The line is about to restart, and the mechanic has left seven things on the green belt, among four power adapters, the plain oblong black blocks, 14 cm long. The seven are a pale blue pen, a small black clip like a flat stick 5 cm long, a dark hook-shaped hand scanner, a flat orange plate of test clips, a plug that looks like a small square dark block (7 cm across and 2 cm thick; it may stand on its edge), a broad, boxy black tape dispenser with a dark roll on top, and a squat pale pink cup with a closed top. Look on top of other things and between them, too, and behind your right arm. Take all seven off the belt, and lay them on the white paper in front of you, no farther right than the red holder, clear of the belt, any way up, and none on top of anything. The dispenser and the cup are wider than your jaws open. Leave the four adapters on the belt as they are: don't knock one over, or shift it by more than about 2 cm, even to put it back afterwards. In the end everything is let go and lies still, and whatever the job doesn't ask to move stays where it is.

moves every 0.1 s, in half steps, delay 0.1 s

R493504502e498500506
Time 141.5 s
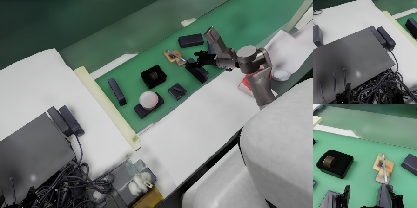C563 R539675400434557549560501580070e615667301 L403646257476560576596503528071e478644165

R478512508497498500500e492498519
R458522517492494501500e484496541
R439532528490492500500e476492561
R428540537488492496500e472486575
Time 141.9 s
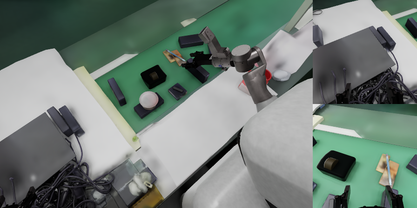C563 R533679402433558545558504581070e614666305 L403646257476560576596503528071e478644165

R428548542486492491500e467480584
R437550552486494489500e465470590
R452550559489498486500e468462590
R476548568491502480500e472456588
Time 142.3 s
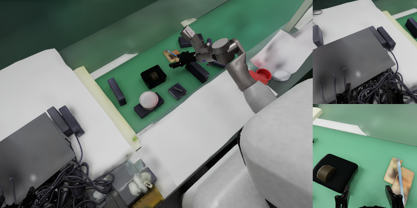C563 R520689410434566536555509583070e608662321 L403646257476560576596503528071e478644165

R496544574492504478500e474450582
R518534579495508478500e478448575
R535526580498512477500e482450563
R543516571498512480500e487454551
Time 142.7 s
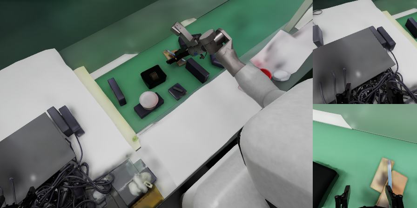C563 R520699423447577534559505581070e603653336 L403646257476560576596503528071e478644165

R540508556499510486500e493464538
R527502537500506490500e495476522
R512500517e498490509
R503498505
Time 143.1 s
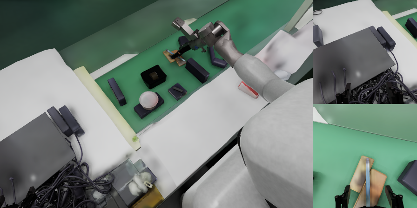C563 R526701433456582536564500577070e602647342 L403646257476560576596503528071e478644165

hold
hold
hold
R502510501494500492460
R500520500485500483460
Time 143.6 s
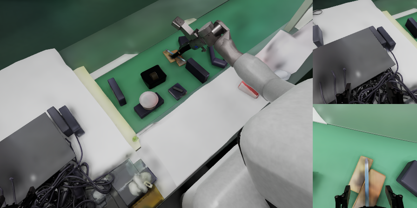C563 R527701433457583536564500577065e601646343 L403646257476560576596503528071e478644165

R495518503489498486471
R491514505495498493489
R497514503
R498512499
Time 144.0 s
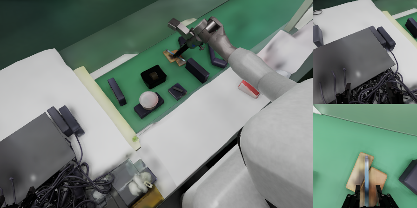C563 R527705433463588530563500578030e596642347 L403646257476560576596503528071e478644165

R498508499500500500476
R498508499500500500476
R498506499500500500479
R498504499500500500492
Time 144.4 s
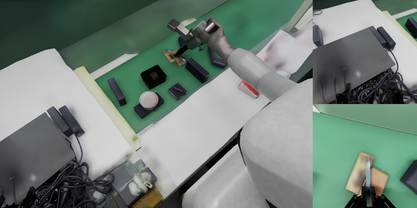C563 R526706433463588530563500578008e595642347 L403646257476560576596503528071e478644165

R498504499500500500492
R498504499500500500492
R501504498
R501482498
R503460497500502500493
R507434495500506500493
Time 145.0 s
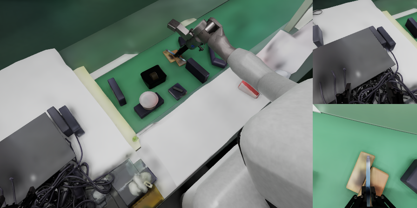C563 R527705433464588529563500577008e595642347 L403646257476560576596503528071e478644165

R509424492502506501493
R505452497
R503482500
hold
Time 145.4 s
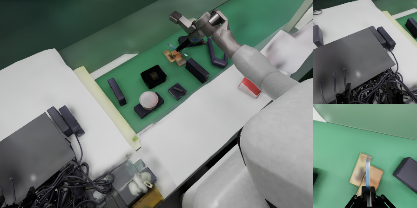C563 R528694432465588531566500576008e599641347 L403646257476560576596503528071e478644165

hold
hold
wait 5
R516472487500506500493
R530442473500510500493
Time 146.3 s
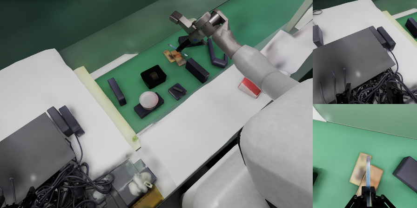C563 R528693431465588531566500575008e600641347 L403646257476560576596503528071e478644165

R545436464501510498492
R565444452501512496493e622418514
R579452441499514494493e619436496
R583462433499514494493e608454482
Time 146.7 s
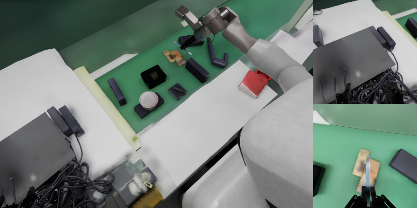C563 R533683426465587534571502570008e614634348 L403646257476560576596503528071e478644165

R580476431499512494493e596466470
R566486441501510496493
R559492450500510497493
R555496452498510499492
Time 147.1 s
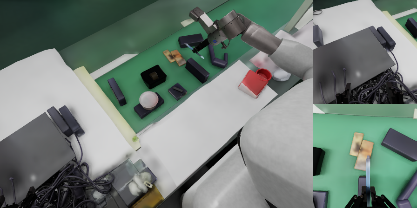C563 R547678414469588536577501564008e631626344 L403646257476560576596503528071e478644165

R556500453501512498492e570422477
R558504451501512498493e567404477
R564508449499510494492
R562510450499510494493
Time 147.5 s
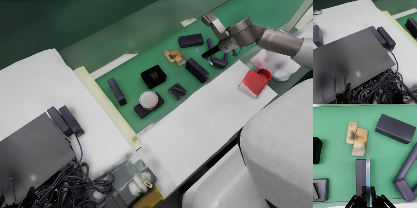C563 R557677404472588539582502557008e644612339 L403646257476560576596503528071e478644165

R560512451501510496492
R559516450500510497492
R560520448498510496492
R560522451498510496492
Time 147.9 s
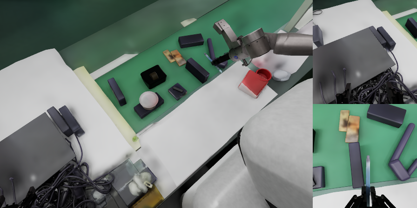C563 R567679395475588541587501550008e650591334 L403646257476560576596503528071e478644165

R556528453500510497492
R553532453500510497492
R549540455498510496492
R547546458498508499492
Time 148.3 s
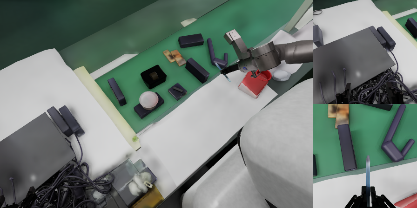C563 R577684386479588543590501543008e650579331 L403646257476560576596503528071e478644165

R537554463498508499492
R535562467498508499492e506526505
R521568474498508499492e507546511
R515570481497508500492
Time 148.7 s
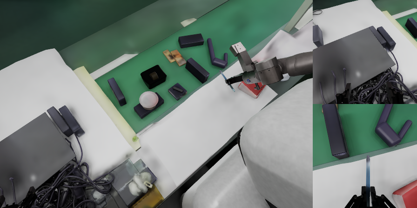C563 R585695380482588544592500538008e650580331 L403646257476560576596503528071e478644165

R508564491
R509560492500504500492
R504540495
R501526496
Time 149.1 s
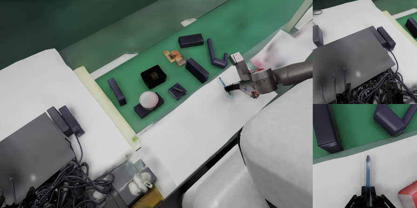C563 R586706378483588544594500535008e650589334 L403646257476560576596503528071e478644165

R502510501500502500514
R502504501500502500514
R502502501500500500512
hold
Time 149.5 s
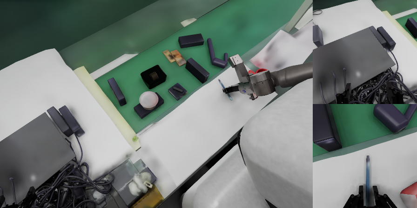C563 R586708378484588544594500534019e650591334 L403646257476560576596503528071e478644165

hold
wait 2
R491478508498500499500
R483456515496498499500
R465442533494494498540
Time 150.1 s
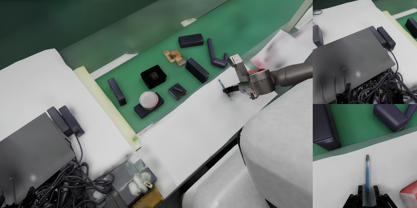C563 R586705378485590542594500535021e650591334 L403646257476560576596503528071e478644165

R458446543491492495540
R467464535496496499534
R482482519500500503515
R496496502500502500505
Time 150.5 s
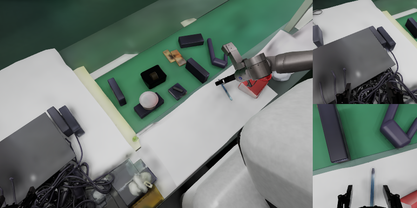C563 R580699383485592537592499538063e650591334 L403646257476560576596503528071e478644165

hold
R497498500
hold
hold
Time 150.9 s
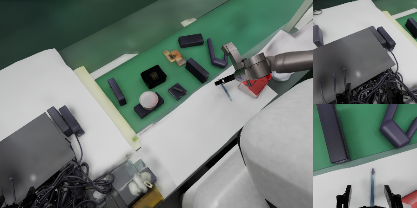C563 R580699384486592537593499537065e650591334 L403646257476560576596503528071e478644165

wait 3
R491476508
R480452518498498499500
R464448535
R454460547499498502500
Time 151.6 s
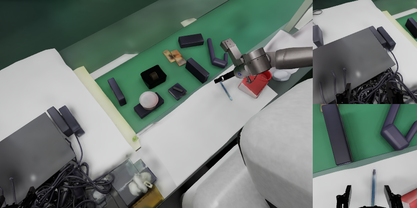C563 R578693385487592536592499538065e650593334 L403646257476560576596503528071e478644165

R445476548496498502500
R443480551
R440486549496498502500
R440490549
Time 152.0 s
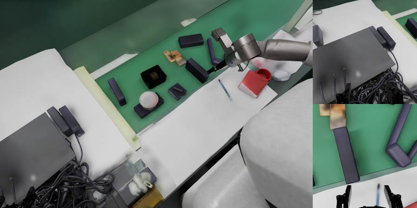C563 R569689394487593534592498540065e646606338 L403646257476560576596503528071e478644165

R438492550496498502500
R438494548494498501500
R438496548
R438500548496498502500
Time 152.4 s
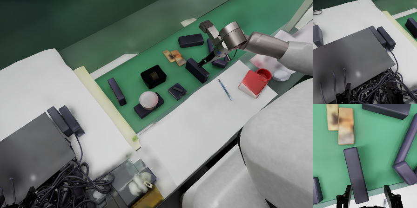C563 R558687403488595530591498542065e635622344 L403646257476560576596503528071e478644165

R442504549494498501500
R442504549494498501500e427500539
R444508547496498499500e428488537
R450508552498498496500
